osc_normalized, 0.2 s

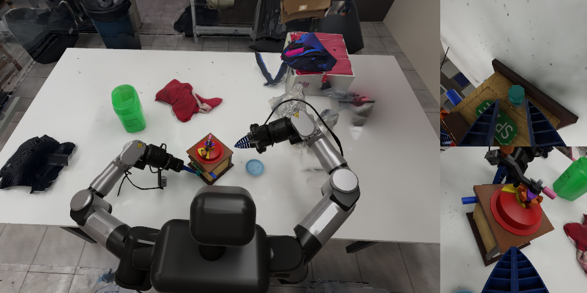R 456 -76 177, -2 83 -56, 85 31 42, 0. L 389 122 55, -1 -79 -61, 51 53 -68, 33. Camera -130 -32 1051, 55 3 -83, 5 -100 0

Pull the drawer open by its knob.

[0.000, 0.000, 0.000, 0.000, 0.000, 0.000, 1.00, 0.001, -0.010, -0.024, 0.000, 0.000, 0.000, 0.34]
